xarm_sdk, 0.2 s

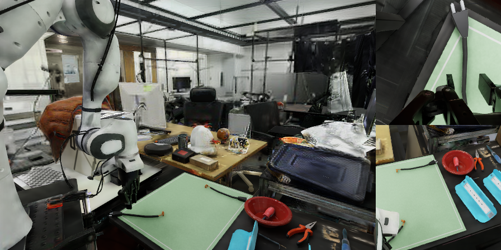R 352 171 71, -1 0 -100, 71 70 -1, 38. Camera 146 -540 552, 55 80 -23, 82 -57 -2
arm.set_servo_cartesian([352.1, 170.9, 70.6, -179.6, -0.1, 134.6])
arm.set_gripper_position(364)

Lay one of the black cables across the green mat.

arm.set_servo_cartesian([355.3, 178.7, 36.7, -179.8, 0.0, 133.6])
arm.set_gripper_position(360)
